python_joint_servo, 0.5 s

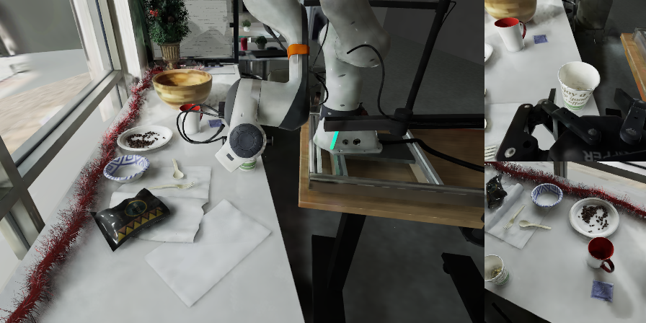R joints 26 26 29 -135 -47 95 -6, 283 155 146, 14 -86 -49, -99 -16 0, 88. Camera 156 944 596, 15 -82 -55, -98 -18 0
arm.servo_j([0.455, 0.446, 0.503, -2.360, -0.816, 1.659, -0.113])
arm.gripper.move(0.088)

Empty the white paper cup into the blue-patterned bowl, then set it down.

arm.servo_j([0.515, 0.639, 0.406, -2.295, -0.910, 1.634, -0.015])
